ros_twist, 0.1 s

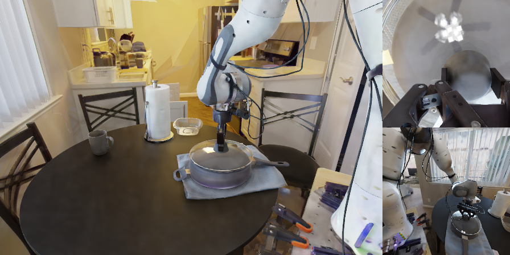R 492 -177 123, -1 -1 -100, -40 92 0, 55. Camera 109 572 568, 54 -75 -39, -82 -58 -2

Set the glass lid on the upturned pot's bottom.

twist: {linear: {x: -0.002, y: 0.011, z: -0.019}, angular: {x: 0.00, y: 0.00, z: 0.00}}
gripper: {position: 0.015}
